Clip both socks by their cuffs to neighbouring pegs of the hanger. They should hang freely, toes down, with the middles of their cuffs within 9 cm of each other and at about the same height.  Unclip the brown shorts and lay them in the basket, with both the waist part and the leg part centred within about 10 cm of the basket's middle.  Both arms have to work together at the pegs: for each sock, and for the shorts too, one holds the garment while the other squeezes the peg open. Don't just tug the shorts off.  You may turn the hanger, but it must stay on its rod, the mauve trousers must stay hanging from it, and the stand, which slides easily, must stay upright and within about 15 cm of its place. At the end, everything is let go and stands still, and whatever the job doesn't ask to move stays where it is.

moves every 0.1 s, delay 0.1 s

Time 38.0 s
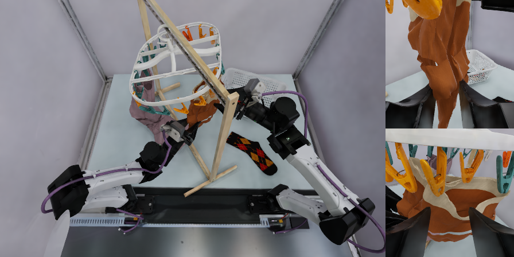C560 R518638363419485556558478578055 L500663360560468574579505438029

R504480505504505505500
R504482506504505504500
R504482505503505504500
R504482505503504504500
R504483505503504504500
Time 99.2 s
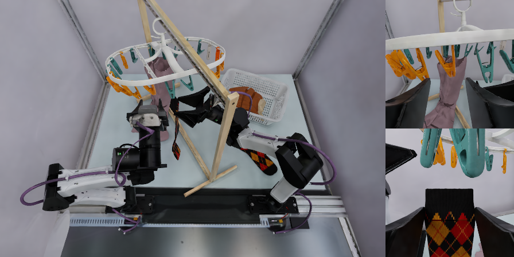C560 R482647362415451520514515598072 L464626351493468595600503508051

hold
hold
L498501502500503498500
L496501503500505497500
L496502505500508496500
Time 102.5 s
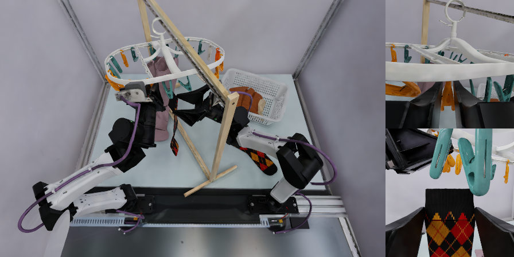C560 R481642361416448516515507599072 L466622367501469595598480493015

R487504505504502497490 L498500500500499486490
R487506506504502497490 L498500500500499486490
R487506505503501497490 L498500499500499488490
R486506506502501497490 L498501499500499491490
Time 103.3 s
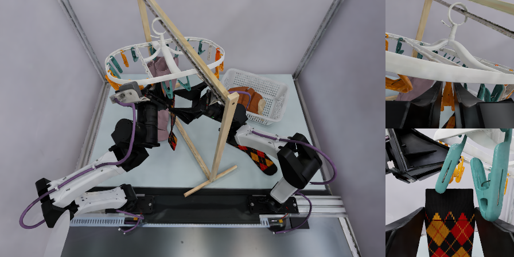C560 R479638360416447514517498598072 L467622367496470595592462492015

R490510505 L498503501
R491509505 L498503501
R491509505 L498503500
R492509505 L498503501
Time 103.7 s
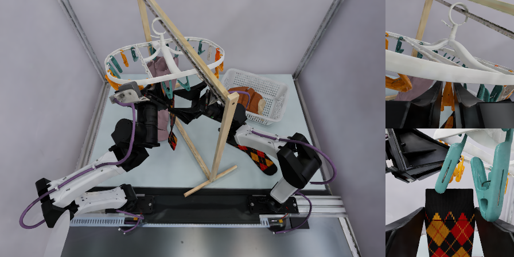C560 R478638361416448514517498598072 L467622367495470595592461492015

R494508503 L500503501
R497506502 L500503501
R499502501
hold
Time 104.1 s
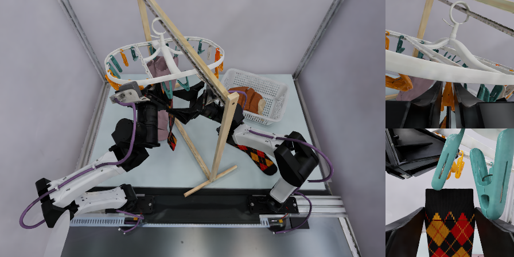C560 R476641362415449514517499598072 L467622367495471595592462493015

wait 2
R499497498
R497493496
R496490496
R495487497
R496483499
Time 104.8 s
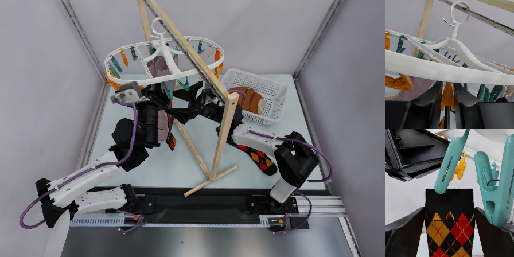C560 R475640361414450513516499599072 L466623367495471595592462493015

R496480500
R498481500
R501483500501502503490
R503486500502502503490
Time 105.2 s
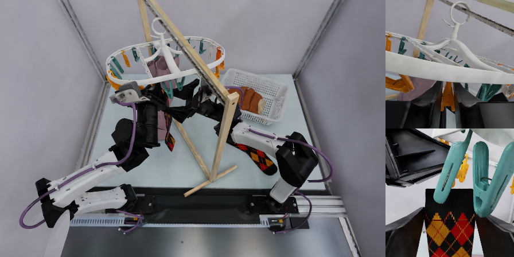C560 R473638361413452513515500599072 L466622367495471595592461493015

R504486500502502504490
R504486500502502504490
R505486499502502504490
R505486499502502504490
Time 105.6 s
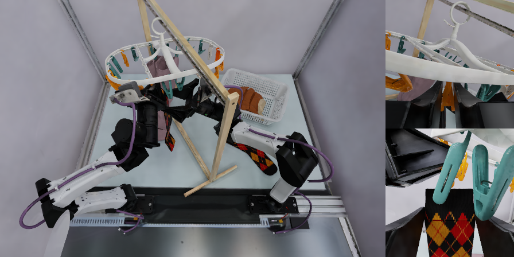C560 R472638361413453514515500599072 L466622367494471595592461493015

R505486499502502504490
R505486499502502504490
R505487499502502504490
R505487499502502504490
R505488499502502504490
R505488499502501504490
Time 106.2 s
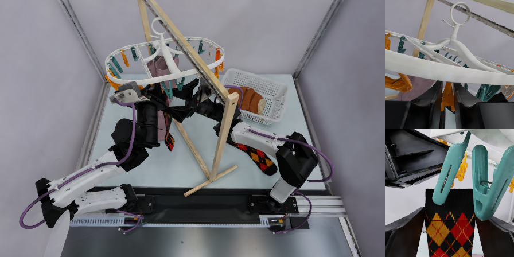C560 R472638361413453514516501599072 L466622367494470595592461493015

R505488499502501503490 L501502500
R505489499502501503490 L501502500
R505489499502501503490 L501502500
R505490499502501503490 L501502501
R504490499502501503490 L501502501
R504490498502501503490 L501503501
R503491498502500503490 L500502500
R503491498502500502490 L500502500
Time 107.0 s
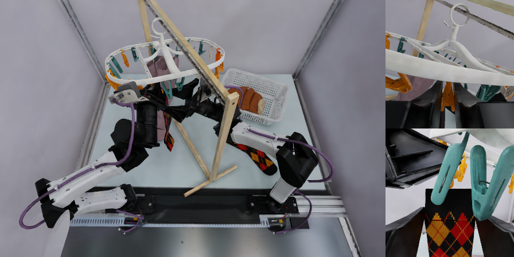C560 R472637361414452515516501599072 L466622366495470595592460492015

R503492497502500502490 L500502501
R503493497 L499503501
R502494498 L499503501
R502494498 L500503501
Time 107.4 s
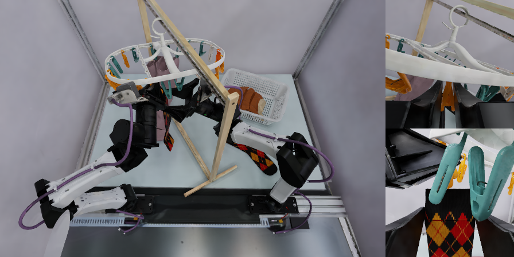C560 R472637361414452515517501599072 L466621366495469595591460491015

R502494498 L500503501
R502494498 L500502501
R502494498 L500502501
R502494498
R502495498
R502495498 L501502500
R502495498 L500502500
R502495498 L500502501
R502496498 L500502501
R502496498 L500502501
R501496498 L501502500
R501496498 L500502501
R501496498 L500502501
R501497498 L500502501
R501497498 L500503501
R503502498 L500503501
R505506498 L500503501
R505509499 L501504501
R506514499 L501506502498499502490
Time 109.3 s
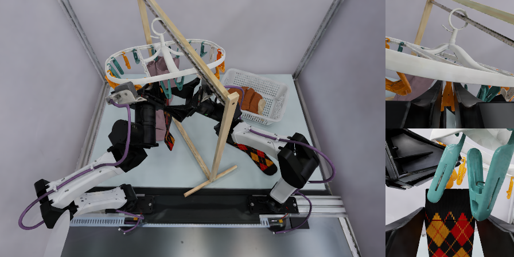C560 R473635360415450514517500599072 L466620366495468595591459491015

R506520501 L502506502498499502490
R502533504497500495490 L499502501
R502536504497499495490 L499503501
R500535505496499494490 L498502501
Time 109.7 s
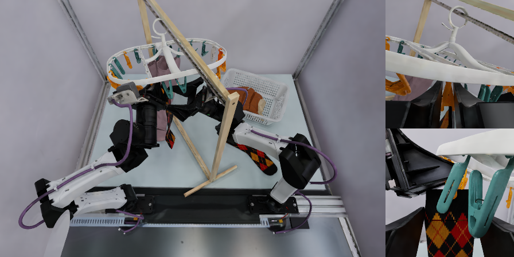C560 R476632359417445513517497598072 L467621366496469595591459490015

R498533505495499493490 L498502501
R493534506494499492490 L498502501
R491537507493498491490 L498501501
R486546510490498488477 L499497500
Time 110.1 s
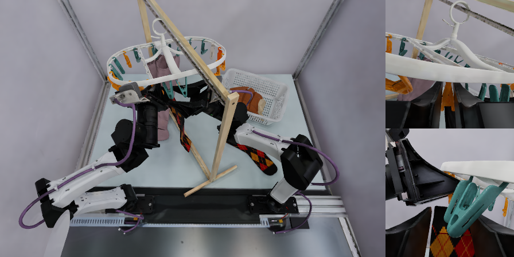C560 R480626357422438510519492598044 L467623366496471596593463493015

R478560516487497484495 L498490497503501496490
R478560515487497484500 L498490497503501495490
R500500500500500500500 L498490498503501495490
R500500500500500500507 L498490498503501495490
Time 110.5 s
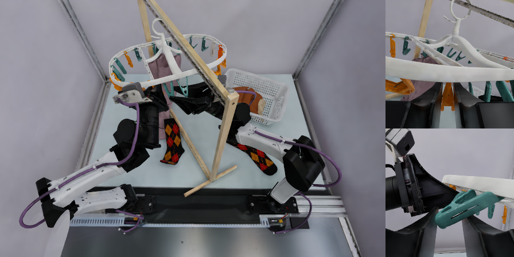C560 R481624357423437510520491598033 L467624367495472596593465494015

L498491498503501496490
R498504501 L498492498502501497490
R497506502 L499494498502501498490
R496508503498499497500 L500496499
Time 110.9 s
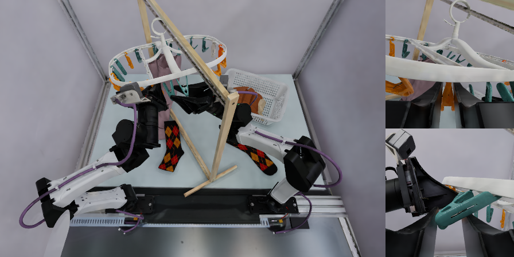C560 R483620355426433508521489597032 L467623366495471595593463494015

R487525511493499492500 L500496499
R483531516491499490514 L501501500
R483531516491500490500
R483531516491500490496
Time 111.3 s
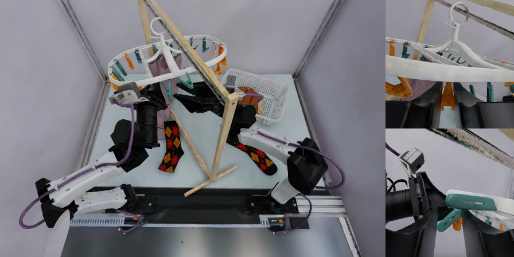C560 R485616352429430504521485597038 L466622366494470595592461493015

R484529517491500491487 L502502500
R485528516491500491490
R486526514492500492500
R490519510493500493500
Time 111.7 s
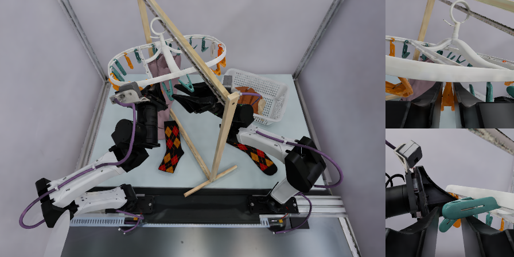C560 R483620354427432506520487597030 L466623366494471595592462494015

R495512506496500496500
R498507503497500497500 L501498499
R499504501 L501498499
R500503500 L501498499
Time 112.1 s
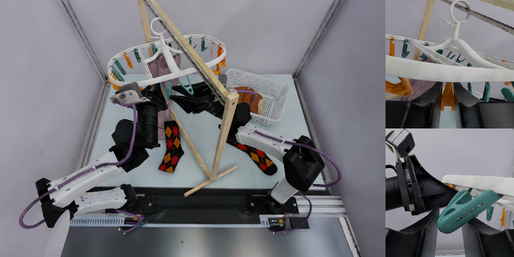C560 R481623357424436510520491598030 L466623366494471595592462494015

L501498499
R502500498 L500498500
R502500498 L500498500
R502500498
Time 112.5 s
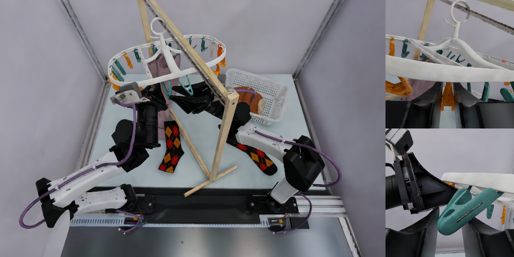C560 R481624357423437510520492598030 L466623366494471595592462494015

R502498498 L501498500
R502497498
R502496498
R502496498 L501498499
R502508498 L501498499
R502520498
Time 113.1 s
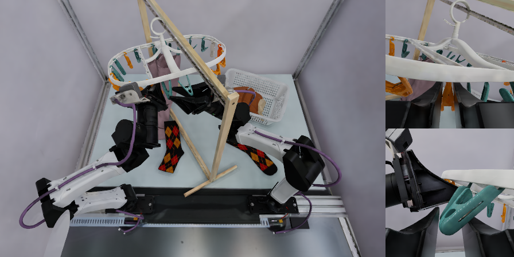C560 R481625357423437510520492598030 L466623366494470595592462494015

R508539496501500498500
R513551493501500494500
R526555501498504486500
R537550507498508480500
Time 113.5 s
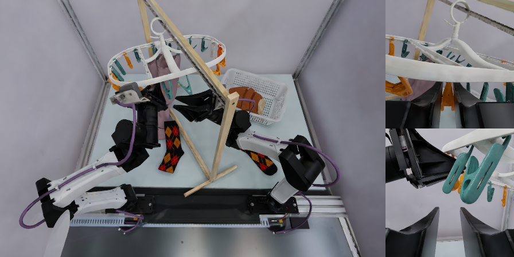C560 R483639357419443514521495598030 L466623366494470595592462494015

R546540512497511478508 L499499500500501500514
R547539515496512476508 L498500500500501500514
R543553519491512474518 L498500500500501500525
R540568523486512472513 L499503501499500501514
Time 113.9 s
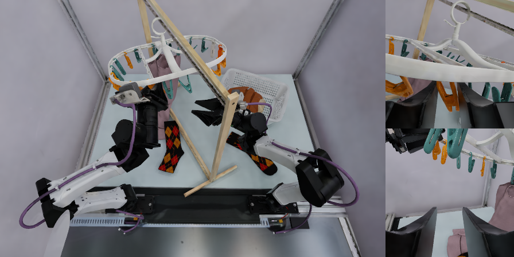C560 R499650362414458528534493594039 L466623366494470595592462493029

R541575523483512473521 L498503501499500501516
R543574521482512474513 L497503501499500501508
R545570518482512476521 L498507489499500501505
R547567515482512476513 L500512477
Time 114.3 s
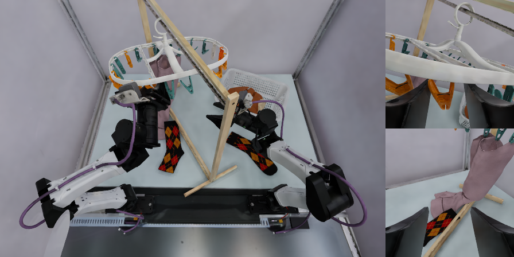C560 R514668372414484549550497587063 L466623367494470595592461493046

R548566513482512477520 L500511467500500500500
R549566510481512477512 L498507462501497498500
R550566508481512478509 L491525473496495505500
R552565507480512478500 L485546483491493512500
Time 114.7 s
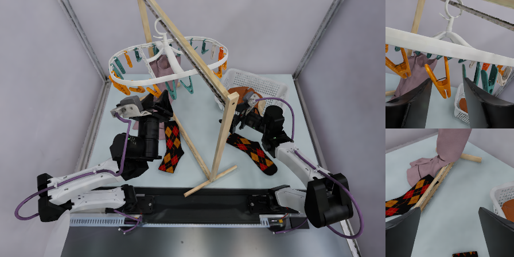C560 R531685378423510563564499577084 L470625357500468595591461487046

R554561507481511478500 L483570497485491522500
R555560507480511477500 L488580504483491528500
R536541505486506483500 L495585511481492533511
R518520503492501490500 L499590515480492536511
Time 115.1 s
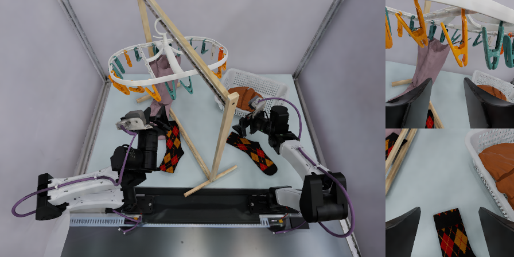C560 R549704380439538570575499566084 L466641354500476597597475494048

R503503501498497495500 L501596519478493537517
R498495503501497498500 L500597519478494535510
R496492505502497499500 L501598518476496532515
R496492505502497500500 L501597516474499528509
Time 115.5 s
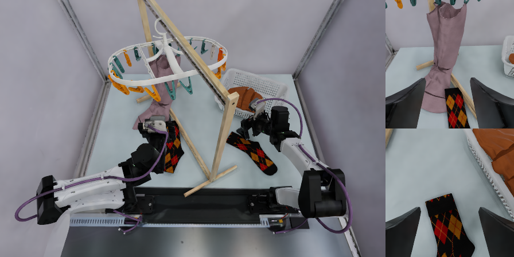C560 R553709379443546568576498565084 L466665360498494600600507502066

R496492505502497501500 L500596514472500521515
R497496503 L497594512470499515510
R496499500 L497595510468496506510
R496500498 L497591508466493498500
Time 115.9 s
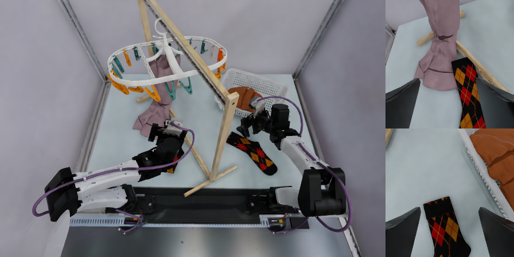C560 R553707381443545568575496566084 L468693365497521598595531497082

R496499499 L503582508467487485500
R498498499 L509572509470482474500
L512554508477479470500
L512542506482479471500
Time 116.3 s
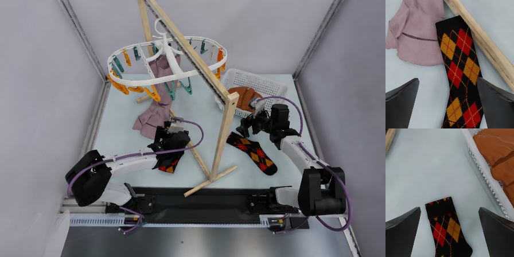C560 R552708381441545567574497567084 L468721368490554584598522498084

L509521503490484479500
L506506503496489487500
L502498501499493493500
L499495502501495498500
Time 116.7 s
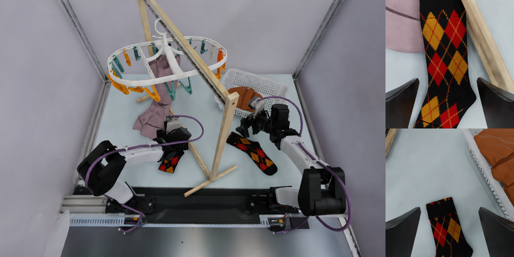C560 R552707381441545567574498567085 L471730368491567574600503509084

L496495503501496500500
L495495503502496501500
L495495503502497501500
L495497503502497502500
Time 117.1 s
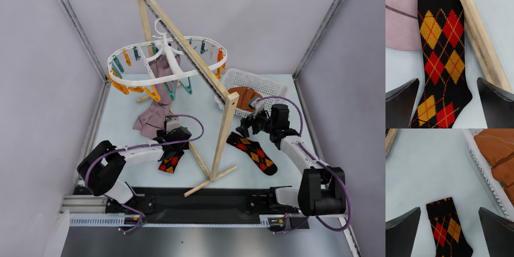C560 R552707381441545567574498567085 L472730368492567574599500511084

L495497503502498502500
L496497503502498502500
L497498502
L498499501
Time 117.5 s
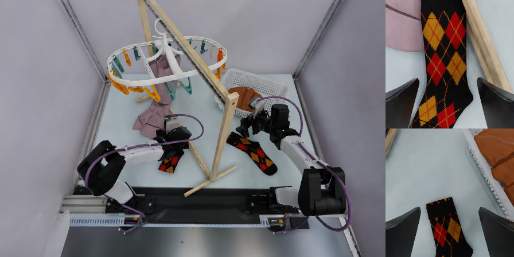C560 R552707381441545567574498567084 L471729369490566574599501513084

hold
hold
hold
hold
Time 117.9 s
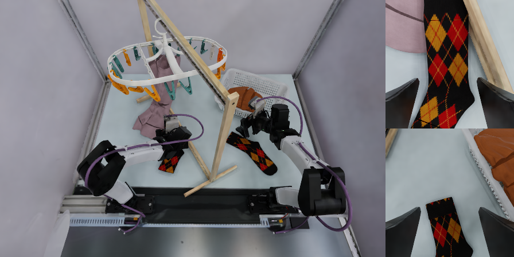C560 R552707381441545567574498567085 L470729369489566574599502514084

L500508501
L500516502
L500522503500499500500
L499525502
L498523501
L498519500
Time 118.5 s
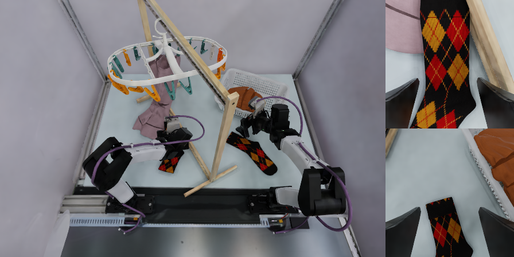C560 R552707381441545567574498567084 L471734370487566574599503514084

L499515501
L499512500
L498512499
L498512499
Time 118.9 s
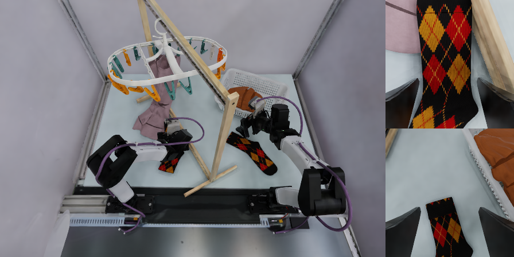C560 R552707381441545567574498567084 L471737370488566574599502514084

L498513499
L498513499
L498510499
L497508498
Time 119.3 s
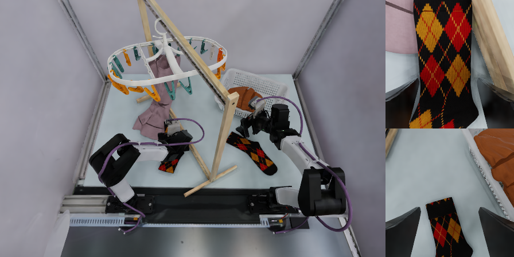C560 R552707381441545567574498567085 L471739370488566574599502515084

L497506497
L496506497
L496506497
L496506497
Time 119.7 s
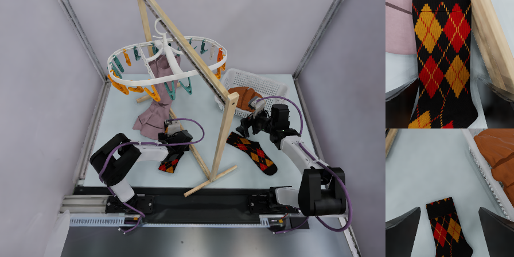C560 R552707381441545567574498567085 L471740371488566575599501515084

L497505497
L497505497
L497505497
L497504496
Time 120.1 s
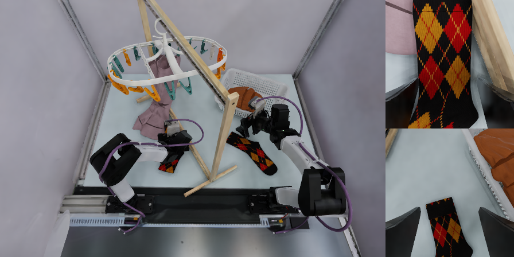C560 R552707381441545567574498567085 L471740371489564576599500515084

L497504496
L497504496
L497504496
L497504496
L497504496
L497504496
L497504496
L497503497498500501460
L497503497498500501460
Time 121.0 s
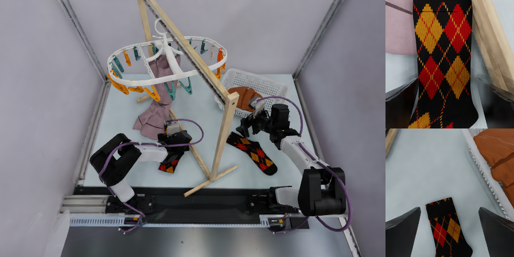C560 R552707381441545567574497567085 L471740371489564576599500515080

L497503496498500501460
L497503497498500502460
L497503497498500502460
L497502497
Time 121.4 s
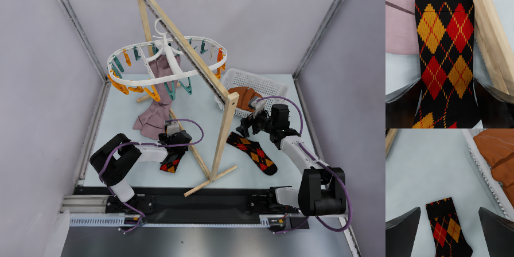C560 R552707381441545567574497567085 L471740371489564576599499515075

L497502497
L498502498
L498502498
L498501498
L498501498
L498501498
L498501498
L498501498
L498501498
L498501498
L498501498
L499500489
L499498479499499501490
L499498467499497500490
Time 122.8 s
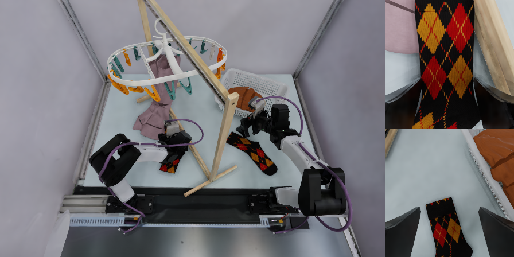C560 R552707381441545567574497567085 L470740370488565575599500516075

L499497459499496500490
L501486461502497499490
L501476465504498498490
L505457482507501496490
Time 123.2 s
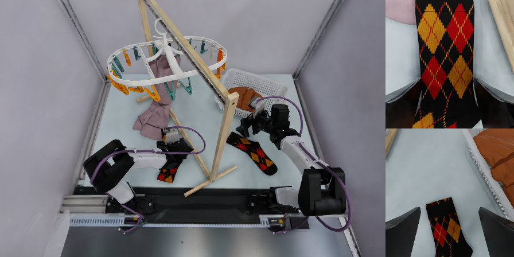C560 R552707381441545567574497567085 L467739358483568572598507517075

L512440500511502493490
L524426521515504490490
L530437526515504489490
L535436532515507490490
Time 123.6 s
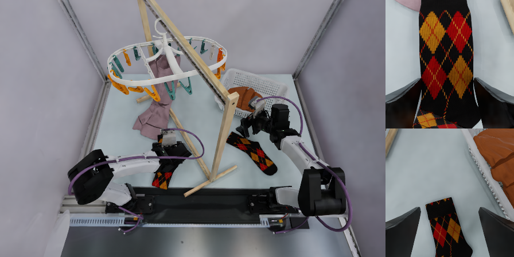C560 R552707381441545567574497567085 L465729352483568571599511513075

L540440535515508491490
L538446532514506490490
L547441537515507488490
L550451536514506489490
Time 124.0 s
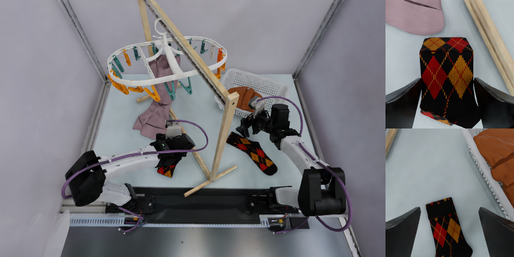C560 R552707381441545567574497567085 L470718357488565575599511506075

L557454538513506489490
L558457536513505487490
L561461535512503486490
L565463534512502485490
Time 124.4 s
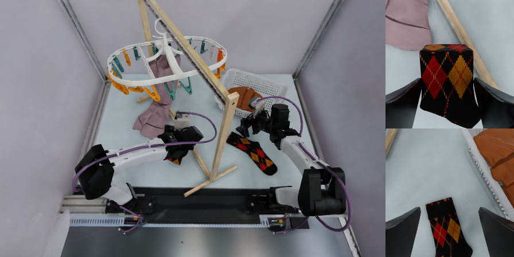C560 R552707381441545567574497567085 L479712363490564576599514501075

L565465533512501485490
L566473532512497485490
L565479531511494485490
L561481531511491485490
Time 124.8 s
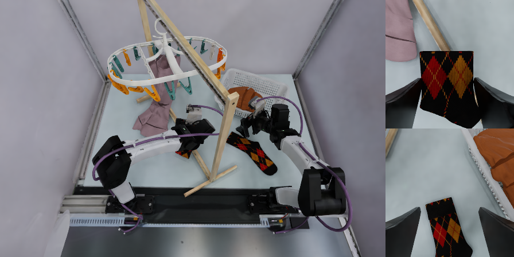C560 R552707381441545567574497567085 L491711370490564576599515500075

L551492532511488485490
L542500532511486484490
L537502531511485484490
L533503531511486484490
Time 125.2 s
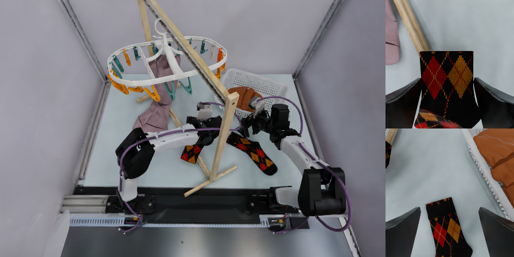C560 R552707381441545567574497567085 L500717375483565574598517508075

L531499530512488484490
L527495530513489483490
L526491530513490484490
L526488529513491484490
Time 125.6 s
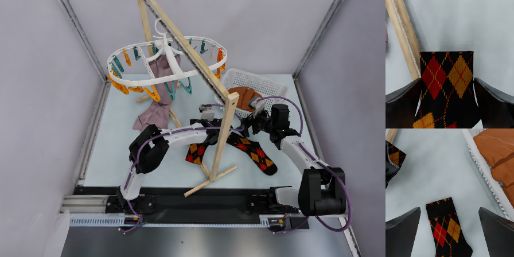C560 R552707381441545567574497567085 L502726378476567571597518516075

L528485528514492483490
L527484526514493484490
L526484525514494484490
L527484526514494484490
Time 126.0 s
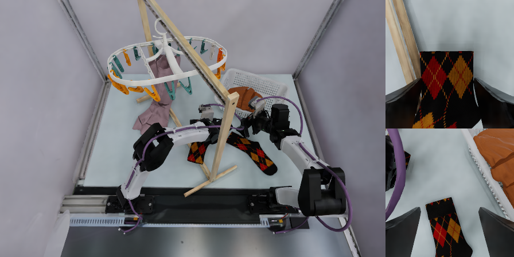C560 R552707381441545567574497567085 L502729380473567569596518520075

L528485527515494484490
L529484527515494484490
L530481527515495483490
L530478527516495482490
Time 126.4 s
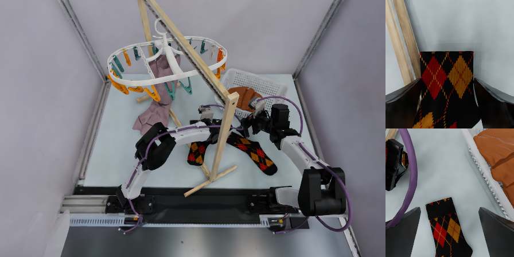C560 R552707381441545567574497567085 L501731380470568567595521521075

L530478526516495482490
L531478526516495482490
L531478526516495482490
L530479525516496482490
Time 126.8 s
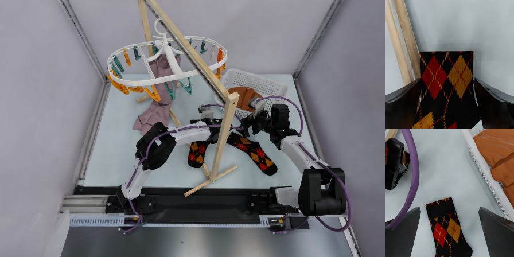C560 R552707381441545567574497567085 L502731381471567568596519523075

L524483520513498486490
L517489514509499490490
L513491509506500493490
L510493506504501495490
